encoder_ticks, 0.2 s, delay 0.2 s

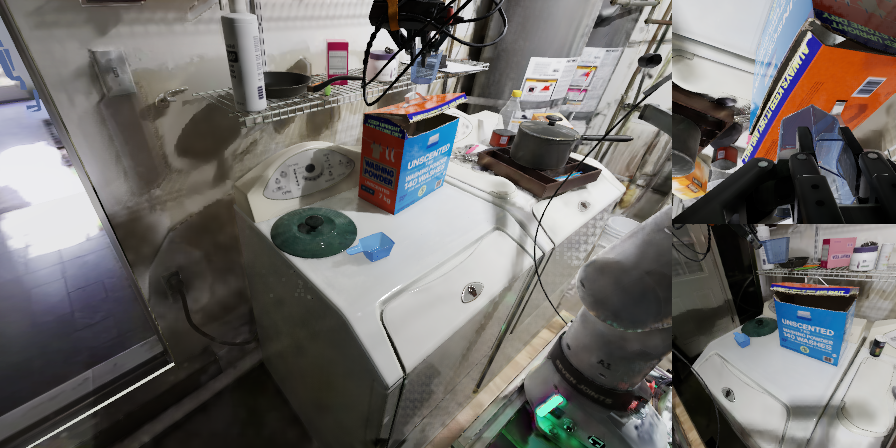R joints -14 -16 16 -107 -28 107 72, 544 -74 442, 26 -50 -83, 89 45 0, 21. Camera 5 549 555, 66 -49 -58, -59 -81 2
1891,1867,2235,826,1732,3266,2862,21

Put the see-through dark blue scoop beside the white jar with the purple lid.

1890,1968,2182,923,1770,3353,2659,0
